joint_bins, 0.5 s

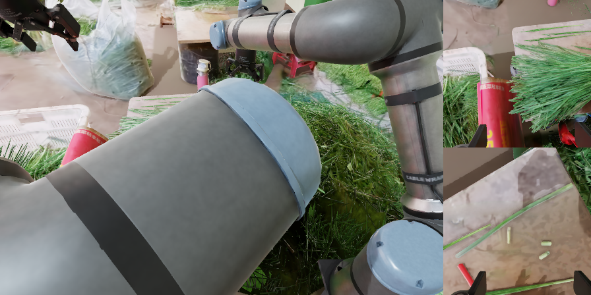R joints -63 -131 -68 -69 89 49, 739 -80 108, 4 0 -100, -37 -93 -2, 88. L joints -44 -53 -111 -85 70 42, 375 374 418, 47 1 -88, 1 -100 0, 88. Camera -188 23 658, 72 -1 -69, -1 -100 0

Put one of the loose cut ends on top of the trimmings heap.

129 120 133 129 130 131 255 128 128 128 128 128 128 255
